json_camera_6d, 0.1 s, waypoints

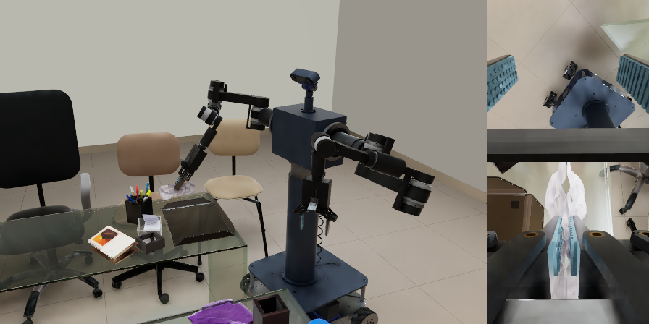R -302 110 1960, -54 84 9, -35 -32 88, 7. L 255 252 1550, 0 94 35, -90 -15 41, 84. Base. Camera 860, 0 -94 -34
{"right": {"position": [-0.302, 0.110, 1.960], "rotation": [-0.766, -0.444, -0.465, -0.349, -0.320, 0.881], "gripper": 0.007}, "left": {"position": [0.255, 0.252, 1.550], "rotation": [-0.432, 0.314, -0.845, -0.902, -0.150, 0.406], "gripper": 0.084}, "base": [0.000, 0.000, 0.000]}

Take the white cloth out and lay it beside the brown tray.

{"right": {"position": [-0.306, 0.114, 1.970], "rotation": [-0.762, -0.430, -0.484, -0.375, -0.316, 0.871], "gripper": 0.000}, "left": {"position": [0.255, 0.252, 1.551], "rotation": [-0.154, 0.344, -0.926, -0.988, -0.053, 0.145], "gripper": 0.084}, "base": [0.000, 0.000, 0.000]}
